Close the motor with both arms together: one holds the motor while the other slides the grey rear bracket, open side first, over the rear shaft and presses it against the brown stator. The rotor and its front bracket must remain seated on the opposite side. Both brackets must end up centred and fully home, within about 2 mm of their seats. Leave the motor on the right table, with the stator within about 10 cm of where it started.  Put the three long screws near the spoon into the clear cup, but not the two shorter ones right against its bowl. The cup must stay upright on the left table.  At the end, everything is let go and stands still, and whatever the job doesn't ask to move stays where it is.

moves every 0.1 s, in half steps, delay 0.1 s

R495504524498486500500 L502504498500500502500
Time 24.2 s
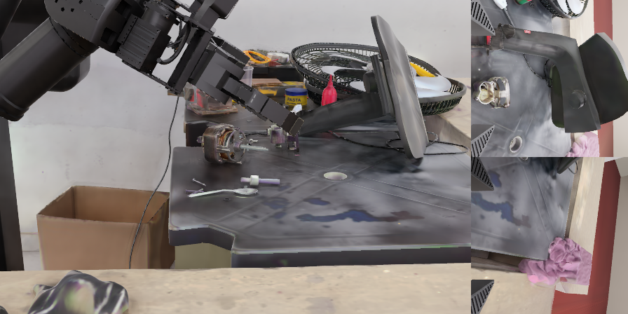C518 R518568482579557523531497405108e391557481 L508570624583555489487498401108e380560642

R488508549496472501500 L507508495501500506500
R483516558494468503500 L509510493501498508500
R483516558494468503500 L511506491499498506500e537512513
R483518558496466503500e493468445 L511508491499500506495e534508518
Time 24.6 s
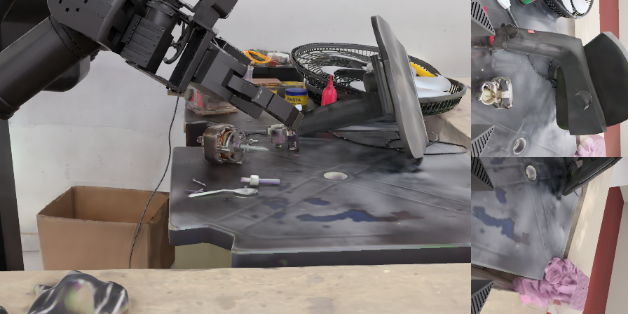C518 R516569493572558537550493414108e390553475 L509572621580559489488497401108e386562641

R483516556494466503500e499468443 L510512503503498506495
R483518552492468503500 L511508495501498506494
R483516558494468503500 L509508489499500508495
R483516558496468503500 L511508491501500506500e540510505
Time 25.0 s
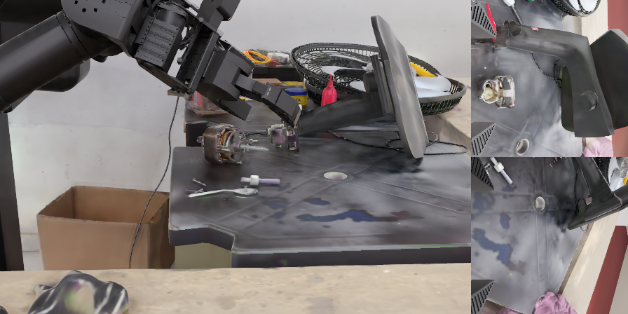C518 R513572504561561551569491428108e391548465 L511575622576564491489498401102e393564642

R483514558494466503500 L511506493501498506500e535506508
R485514559494466501500 L510510497501498508500
R487512559494466501500 L512508498501498506500
R485514557494468503495 L510510497499498506495
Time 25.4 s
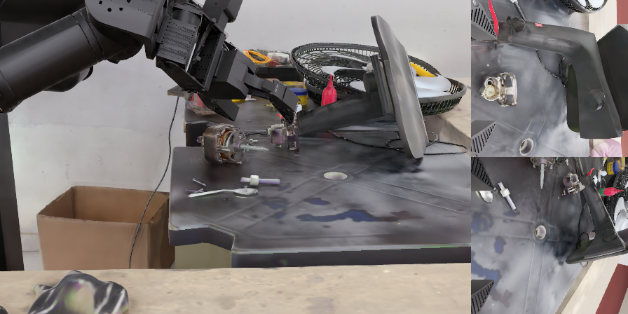C518 R509574516546564561584490447108e397545457 L513576620574567492491499400101e401566642

R487512557494466501495 L509512495501500508495
R485512559494466501495 L510512497501500508494e531494528
R487514557494468501500 L510512497501500506500
R487512559494466501500 L509512495501498506500
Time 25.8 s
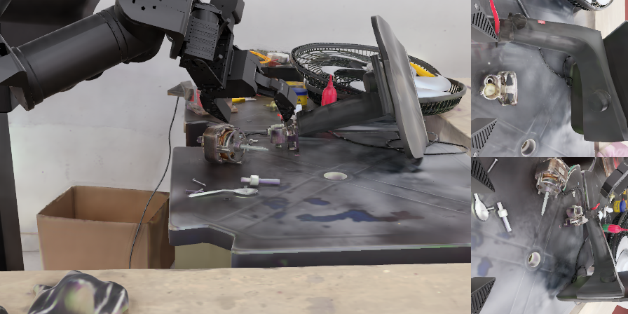C518 R506577528530567568594489469103e408542451 L515579619570571493491499400095e407565645

R487512557494466501500 L507510491501498508500e529496514
R487510557494466501500 L509512491501500508500e529492524
R487510557494466501500 L511514495501500508500
R489510557494468501500 L509512493501500508494
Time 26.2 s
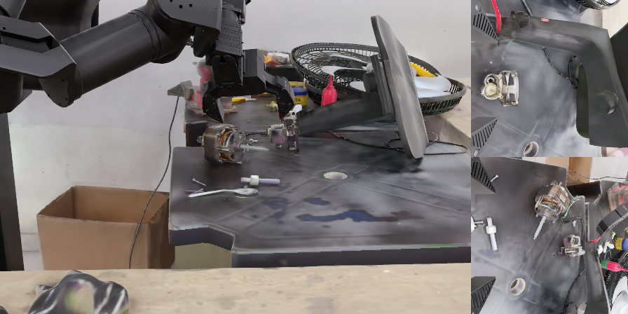C518 R503579540512570570599490493102e421541449 L516581618566575494492499400095e412564649

R489510557494468501500 L509510493501500508494e522484537
R487510557496466500500 L509510491501500508493e518478551
R489508557496466500500 L508514497503500506500
R489510559494468501500 L507514491501500506500
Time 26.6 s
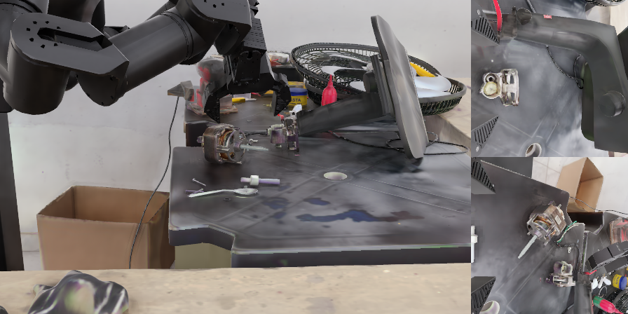C518 R500582551495573568598491517102e435542452 L518583616562578495493499400088e417562654

R488508561494468501500 L507512493501498508500e522480537
R488508561496466501500 L509510493501498508500e524472549
R489508559496466500500 L508512497503500508500
R491508559496468500495 L507512491501500508494
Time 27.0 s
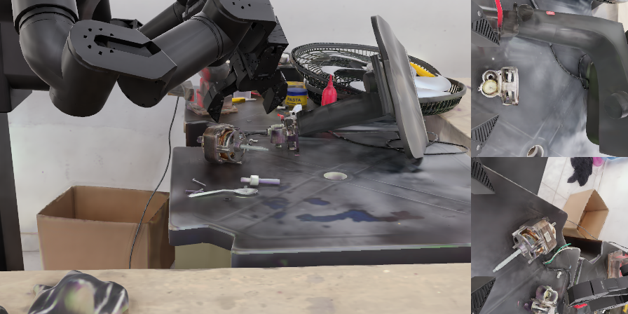C518 R497584562479576562591493540102e448544461 L519585615558582496494500400087e421558660

R488508561494468501495 L509512493501500506494e523478527
R488508561494466501495 L509512493501500506494e524474535
R489508559496466501500 L506512497501500508500
R496506536498482500500e543484529 L503506494
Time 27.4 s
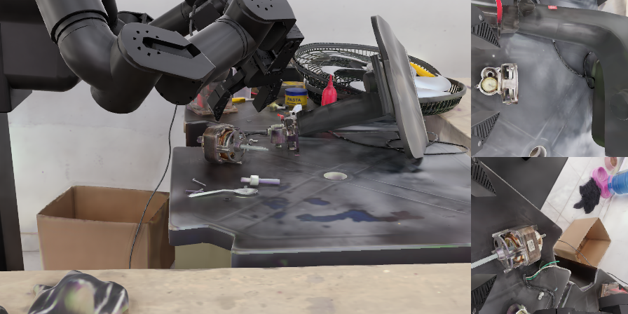C518 R494586574464577552579496561097e459545472 L521587614554584497494499400081e425555664

R496506532498484500500e541480523 L504506499501498504500
R492508529494480499500 L504506497e517480522
R492506535496480501500 L507506495500500504500e519476527
R495502522498488500500 L502504500
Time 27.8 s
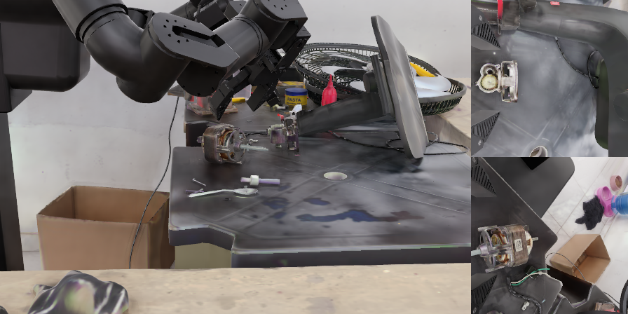C518 R492587580458578546571497570097e467542479 L522588614552586497496500400081e428553665

R498504516498490500500e527480513 L502504496
R496504518498490500500e531476514 L502504498502500502500
R500504516496490500500 L502504498e514478520
R496502516498490500500 L502502496500500502500e513474526
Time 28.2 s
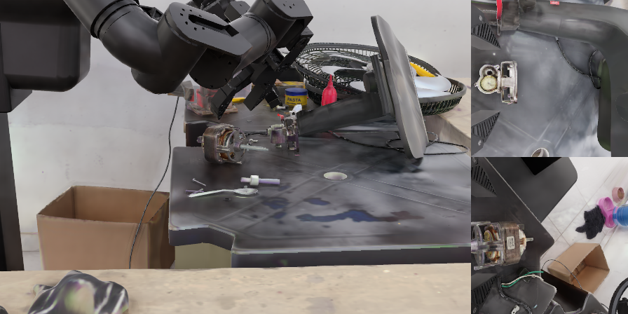C518 R492587583455579542566498575097e471540483 L522589613550586498496500400081e430551667

R496502516500492500500 L500502500
R496504514498492502500e523480513 L500502496500500502500
R496504514498492502500e527476513 L502504498
R501502508498494498500 Le512482516
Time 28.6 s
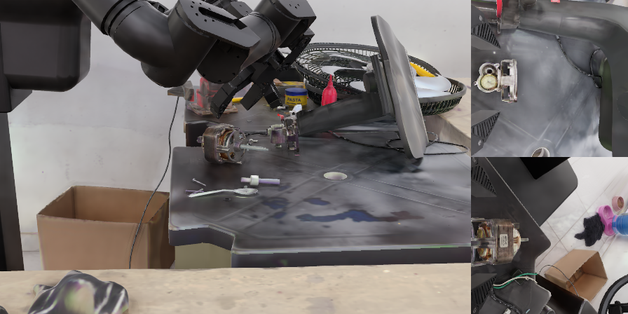C518 R491588586452579538562500579097e474538486 L523589613550587499496501400081e432548670

R501500506 L500502496e510482515
R500500504 L496502498
L497500496
L497500496
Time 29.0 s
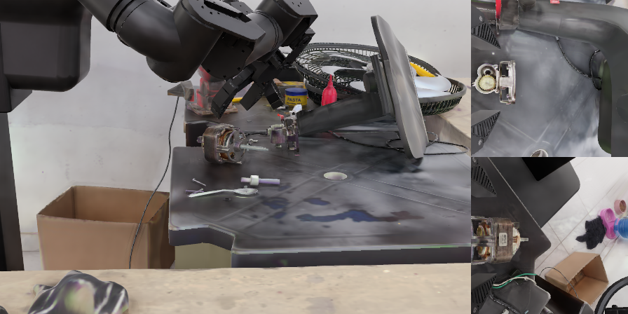C518 R491588586452579537561500579096e476537487 L523589613550587499496501400079e434547671

L497500496
L499500496
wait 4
R499516512500500500495 L502520502500500516488
R495532522500500500495 L503540508501498528489
R487542521500500502495 L509548507502498520490
R484548512 L509550511503498510495e518486504
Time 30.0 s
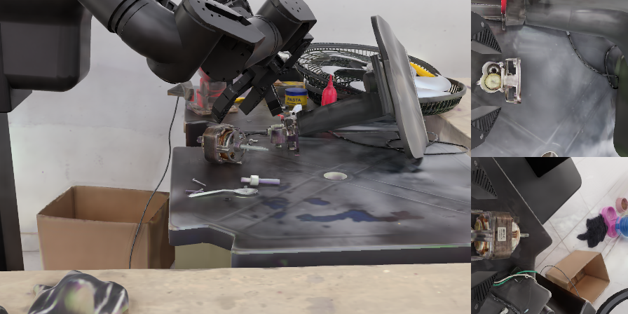C518 R490593590452579538561499579092e475538489 L523595613538593498496500400069e437546670

R485548506 L503548508e505486511
R485540504e498504504 L504540515
R488532502e500500502 L503532508
R492518499 L503520508
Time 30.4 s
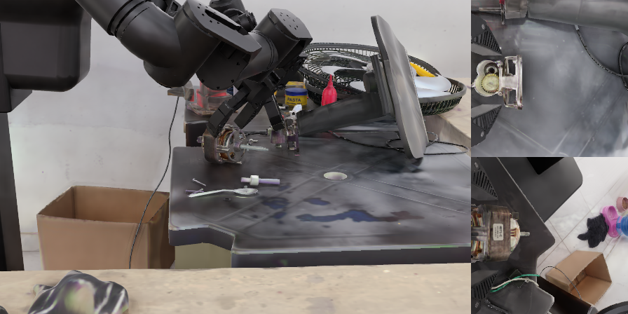C518 R488601591452579538561499579091e475539492 L523604614536593498496500400067e439545670

R494514499 L503516504
R494516501 L503516506
R492518499 L501518506e499496506
R492516499 L503516506e499494506
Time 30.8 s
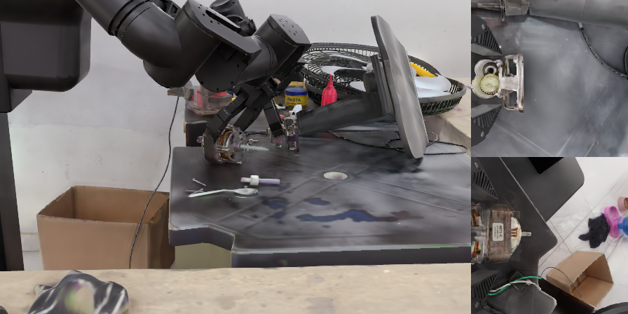C518 R487603592452579538561499579091e474540492 L523607613536593498496499400067e438546670

R494516499 L505514511
R494516499 L505514511
R494514499 L505514511
R494508499500500500460 L503508508502498500460
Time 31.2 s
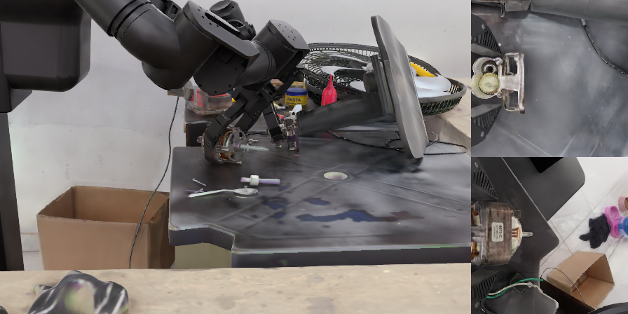C518 R487606592452579538561499579091e474541493 L523609613536593498496500400067e438545670

R496504498500500500460 L503502506502498498460
R497502496500500502460 L503500504500498498460
R499504496498500502460 L503500504500498500460
R499504496498500500460 L503500506502498500460
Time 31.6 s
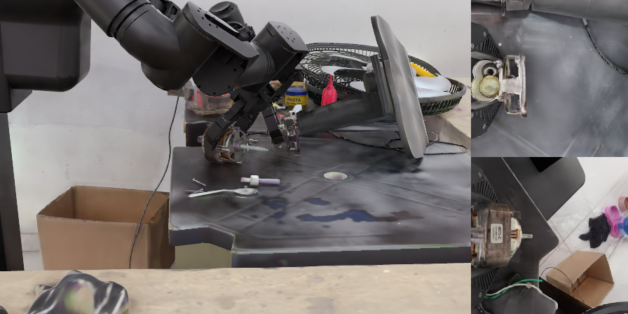C518 R486606593452579538561499579077e474541493 L523610613536593498496500400053e438546670

R499504496498500500460 L503500506502498500460
R499502496 L502500502
R499502496
R499502496
R498502498
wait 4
R498494498 L499472506
R498486498 L497442512
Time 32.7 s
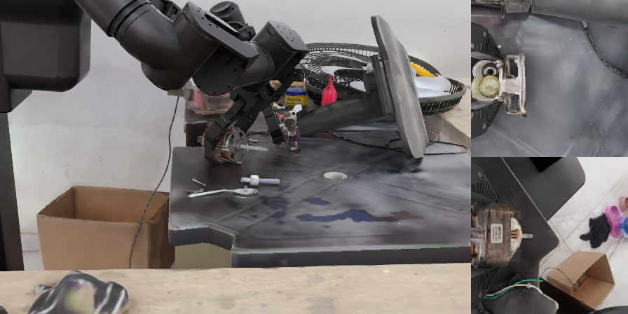C518 R486606592452579537561500579077e474541493 L522609614534594499497500400053e438545671

R500478500 L484436514500508496490
R501470506 L466450512500514498490
R505464511 L447476508500518500490
R504456517508498499490 L443490505500518500490
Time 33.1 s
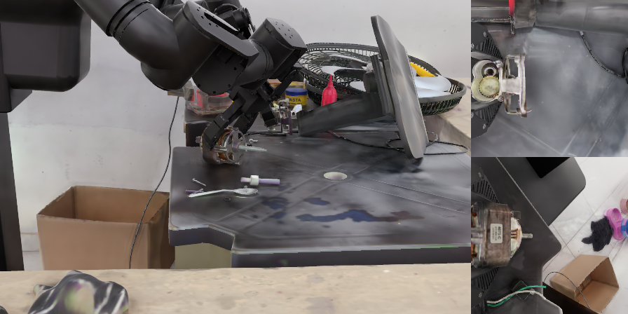C518 R485605590451580535561503579077e474540491 L517599617535594497490500401053e435540677

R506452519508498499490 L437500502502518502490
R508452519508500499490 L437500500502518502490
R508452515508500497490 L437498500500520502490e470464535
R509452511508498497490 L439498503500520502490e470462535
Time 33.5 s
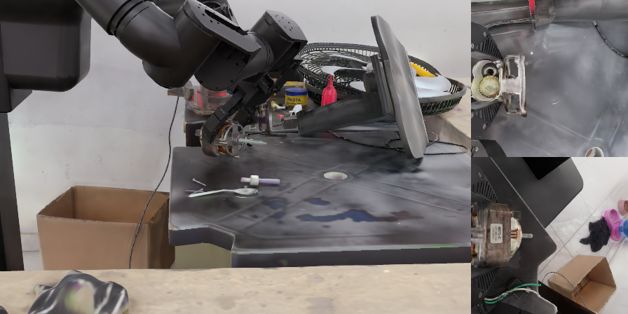C518 R485600590451579536561502579077e475539490 L504599617533594492477500403053e428535683

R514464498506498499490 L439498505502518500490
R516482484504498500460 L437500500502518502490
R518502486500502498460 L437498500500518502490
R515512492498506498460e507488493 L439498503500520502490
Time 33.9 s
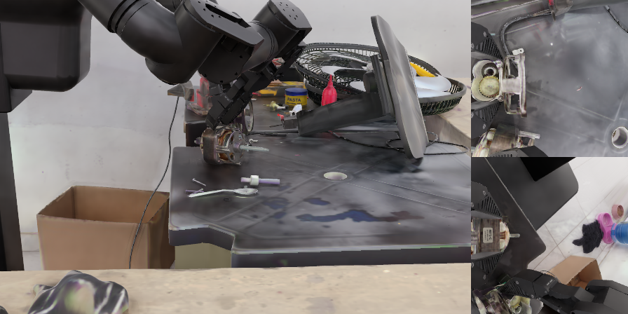C518 R486593589448577537558500582035e476537489 L492599618531595489465500406053e423527689

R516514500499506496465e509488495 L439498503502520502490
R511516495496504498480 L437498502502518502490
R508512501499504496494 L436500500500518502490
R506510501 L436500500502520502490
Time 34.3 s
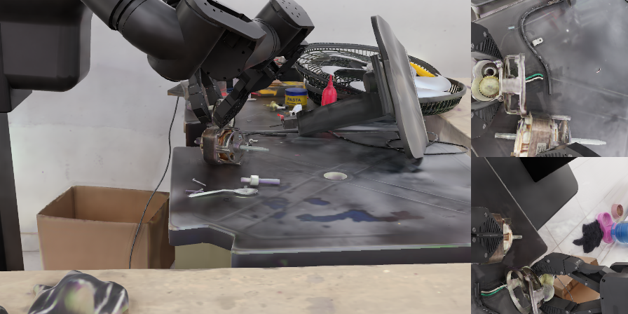C518 R487592588449578537559500581000e476536487 L481599619528595486453501412053e418516693

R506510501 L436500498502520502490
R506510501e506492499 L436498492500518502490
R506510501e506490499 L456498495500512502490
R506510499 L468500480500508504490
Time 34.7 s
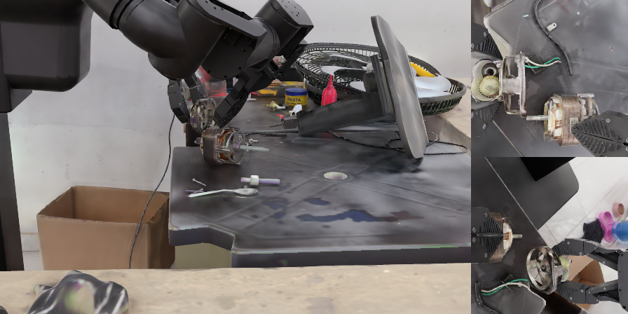C518 R487592588450578537559499581000e477535487 L470599619525595484444501417053e417506696

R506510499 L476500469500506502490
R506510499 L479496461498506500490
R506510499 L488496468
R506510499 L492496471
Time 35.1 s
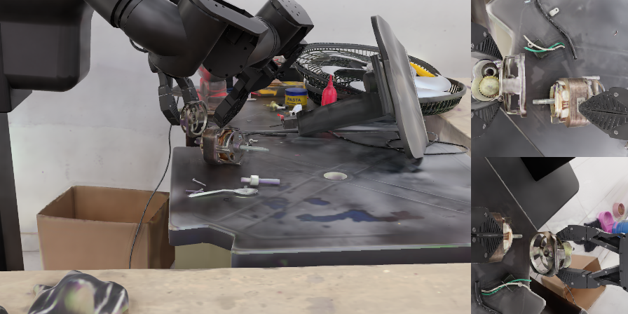C518 R487592588450578537559499581000e477535487 L467599614524596484441501419053e416512695

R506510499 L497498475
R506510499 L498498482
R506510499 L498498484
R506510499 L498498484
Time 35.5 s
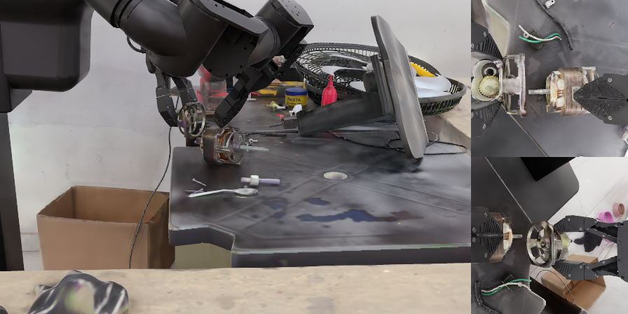C518 R487592588450578537559499581000e477535487 L466599610525596483441501419053e416519693

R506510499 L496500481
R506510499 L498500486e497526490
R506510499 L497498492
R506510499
